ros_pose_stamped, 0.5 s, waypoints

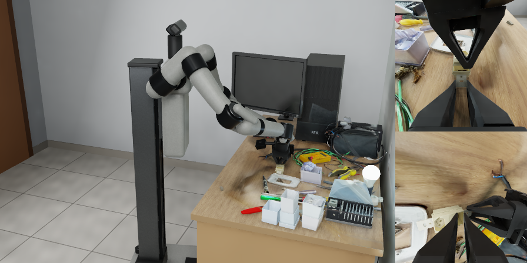R 477 59 45, -5 41 -91, 13 90 41, 11. L 492 95 20, -12 -86 -50, -99 15 -1, 19. Base. Camera 324 -1732 829, -11 93 -34, 99 12 0
right_pose: {position: {x: 0.4765, y: 0.0587, z: 0.0453}, orientation: {x: -0.059, y: -0.975, z: -0.210, w: 0.037}}
right_gripper: {position: 0.0108}
left_pose: {position: {x: 0.4922, y: 0.0954, z: 0.0204}, orientation: {x: 0.564, y: -0.656, z: 0.331, w: 0.378}}
left_gripper: {position: 0.0187}
base: {forward: 0.0000, left: 0.0000, turn_left: 0.000}

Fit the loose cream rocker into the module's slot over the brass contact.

right_pose: {position: {x: 0.4592, y: 0.0343, z: 0.0783}, orientation: {x: -0.049, y: -0.978, z: -0.196, w: 0.052}}
right_gripper: {position: 0.0155}
left_pose: {position: {x: 0.4922, y: 0.0954, z: 0.0202}, orientation: {x: 0.564, y: -0.656, z: 0.330, w: 0.378}}
left_gripper: {position: 0.0146}
base: {forward: -0.0001, left: 0.0000, turn_left: 0.000}
